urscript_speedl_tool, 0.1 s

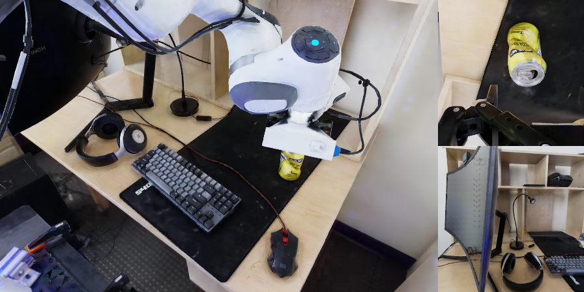R 190 452 547, 16 88 44, -94 -1 35, 88. Camera 638, -1 66 75, 100 2 0

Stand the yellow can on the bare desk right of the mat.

speedl(in_tool([-0.002, -0.006, 0.109, -0.28, 0.00, -0.57]), a=5)
rq_move(0)
